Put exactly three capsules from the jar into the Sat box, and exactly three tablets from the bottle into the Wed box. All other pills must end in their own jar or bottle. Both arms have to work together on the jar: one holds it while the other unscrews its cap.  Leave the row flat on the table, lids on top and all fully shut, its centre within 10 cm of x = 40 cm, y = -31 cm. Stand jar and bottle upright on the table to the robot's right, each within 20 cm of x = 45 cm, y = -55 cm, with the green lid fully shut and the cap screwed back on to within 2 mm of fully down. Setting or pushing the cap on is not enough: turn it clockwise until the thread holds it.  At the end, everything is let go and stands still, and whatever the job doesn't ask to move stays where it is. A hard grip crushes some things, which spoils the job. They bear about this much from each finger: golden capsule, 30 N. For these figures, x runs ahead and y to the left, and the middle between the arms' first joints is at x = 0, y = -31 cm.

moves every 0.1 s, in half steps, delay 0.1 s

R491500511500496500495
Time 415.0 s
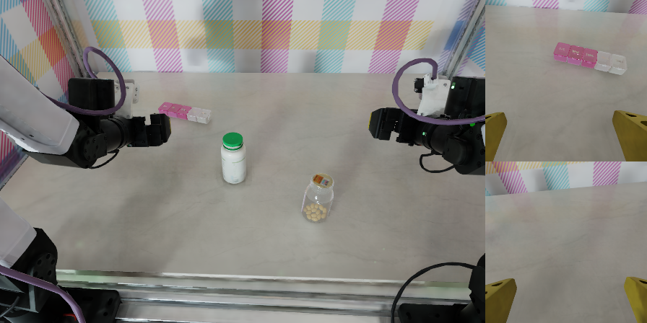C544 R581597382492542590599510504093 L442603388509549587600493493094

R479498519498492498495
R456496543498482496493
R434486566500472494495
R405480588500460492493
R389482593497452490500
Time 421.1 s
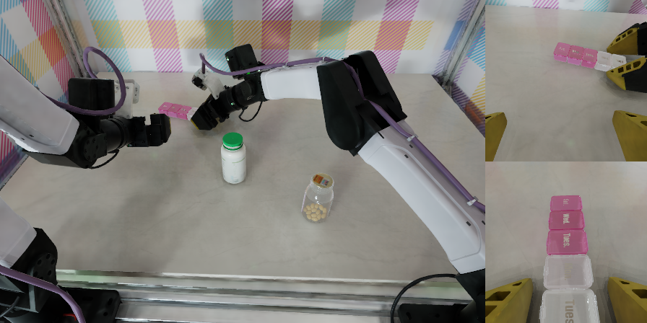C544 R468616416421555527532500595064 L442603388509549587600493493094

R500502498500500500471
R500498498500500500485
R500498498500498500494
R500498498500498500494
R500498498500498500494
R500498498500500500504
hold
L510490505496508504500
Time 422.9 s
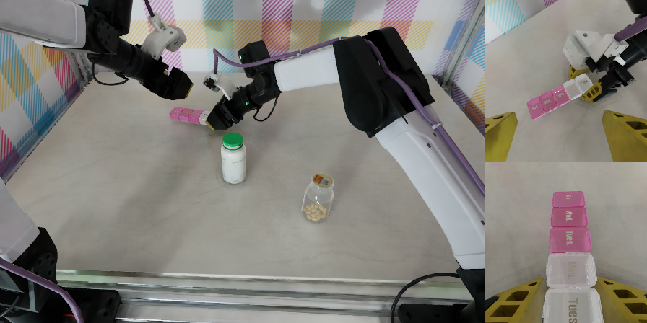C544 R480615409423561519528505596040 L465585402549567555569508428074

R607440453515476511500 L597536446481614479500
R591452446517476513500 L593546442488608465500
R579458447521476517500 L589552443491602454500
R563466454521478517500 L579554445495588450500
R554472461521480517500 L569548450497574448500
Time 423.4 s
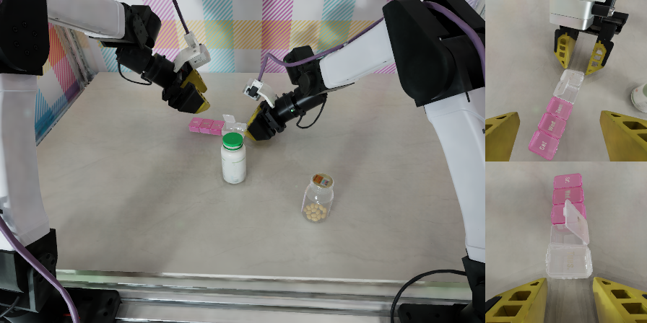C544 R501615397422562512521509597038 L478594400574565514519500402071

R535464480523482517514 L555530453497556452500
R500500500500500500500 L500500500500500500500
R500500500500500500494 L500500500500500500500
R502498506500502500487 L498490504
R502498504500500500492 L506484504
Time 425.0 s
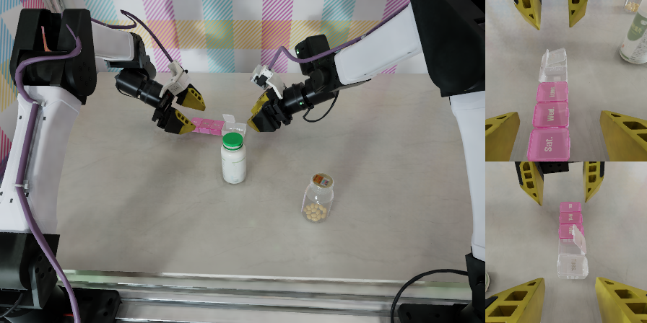C544 R501603396417553518521499598042 L472608400587548484477508403071

R433522524494504498500 L504514462477502487500
R429522526494504498500 L506520466475500489500
R442512509 L506520466473500490500
R460506494 L506516468473498492500
R479512485 L506512470473498492500
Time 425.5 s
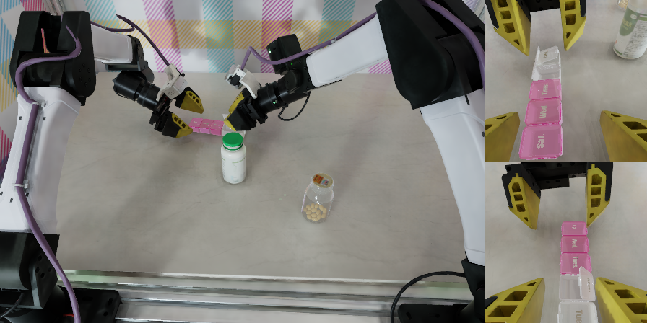C544 R488606397418554516520500598042 L471609399587546482475510404071

R487518483 L506508470473498492500
R491512487 L506506472473498492500
R490500497506504504500 L506506472473498492500
R488488507510504505500 L504506474476498493500
R490492505508504506500 L503498480482498495500
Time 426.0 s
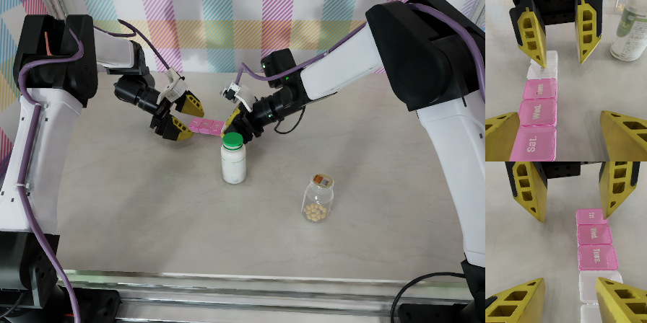C544 R487612392419556515521503598042 L472611397588544480475506403071

R492496502506504504500 L501492488490498497500
R492500502 L502494492494498498500
R494506502 L500498494
R494512500
R496516500 L500494502
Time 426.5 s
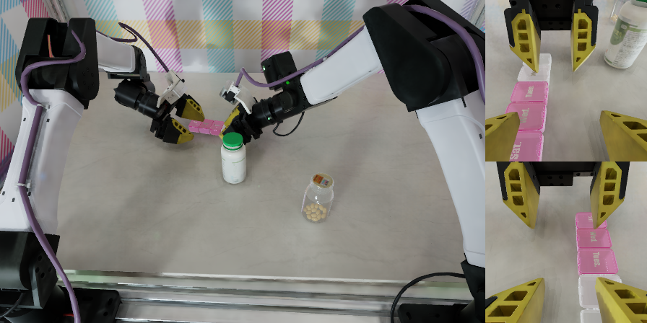C544 R486612393418554517521501598042 L472611395589540478476500403071

R496516500 L500494502
R496514500 L500494502
R498514500 L500494502
R498514500 L498492504
R498514500 L498492506
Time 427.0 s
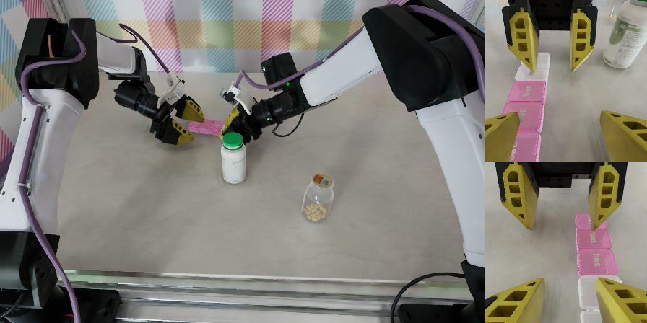C544 R486612393417553518521500598042 L472612394589540478476499403071

R498514500 L500492506
R498514500 L500492506
R498514500 L498492506
R500514500 L498492506
R502514500 L500494506
R502514498 L500494506
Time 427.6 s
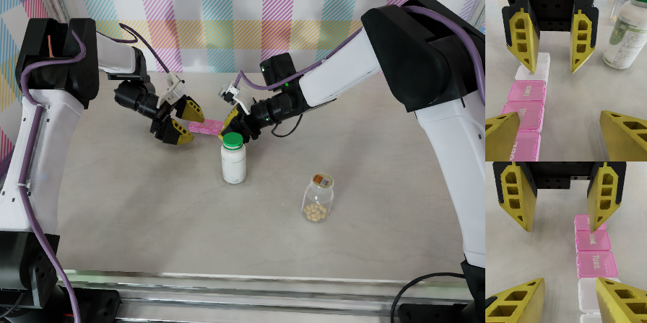C544 R485612393417553519522499598042 L472612394589540478477498403071

R502514498 L498494504
R504512496 L500494504
R504512496 L500496504
R504512496
R504512496 L500504502
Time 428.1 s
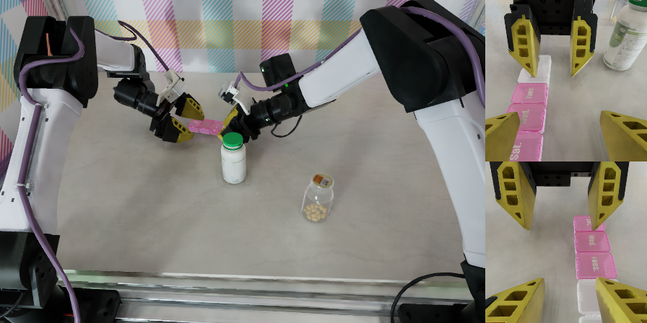C544 R485612393417552520522499597042 L472610395589540478477499403071

R504512496 L500504502
R504512496 L500504502
R504510496
R510494495
R516478493
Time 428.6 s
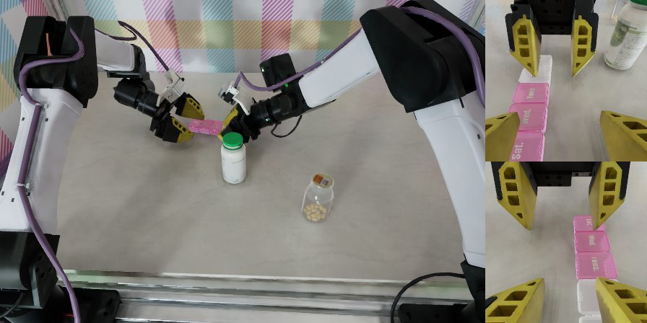C544 R485612393417552520522498597042 L472610395589540479477500403071

R529480490
R539480488
R545480483
R543480487
R538486492
R530492496
R528498496
